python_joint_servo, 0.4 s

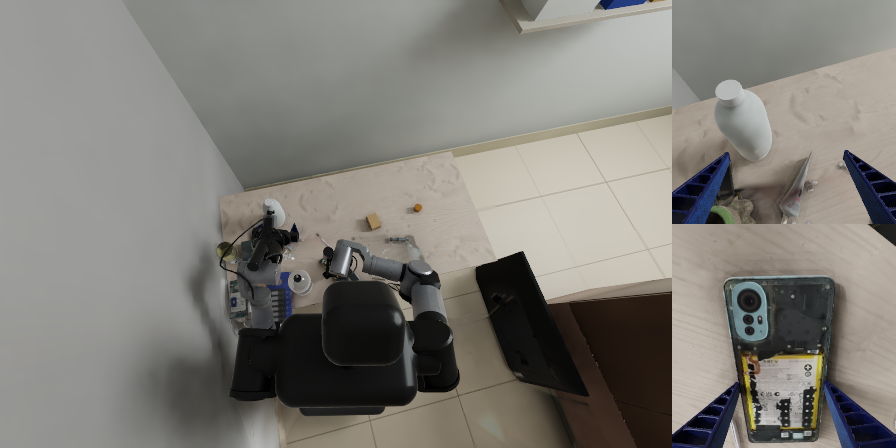R joints -53 -19 64 -90 -43 86 122, 301 9 17, 0 0 -100, -67 74 0, 74. L joints -8 8 8 -138 15 83 92, 441 224 235, 82 -12 -57, -13 -99 1, 103. Camera 65 31 1279, 33 -2 -94, -2 -100 1
right.servo_j([-0.934, -0.338, 1.113, -1.571, -0.758, 1.495, 2.130])
right.gripper.move(0.074)
left.servo_j([-0.136, 0.145, 0.144, -2.409, 0.256, 1.443, 1.606])
left.gripper.move(0.103)

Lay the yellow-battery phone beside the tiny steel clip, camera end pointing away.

right.servo_j([-0.943, -0.347, 1.098, -1.607, -0.772, 1.526, 2.144])
right.gripper.move(0.062)
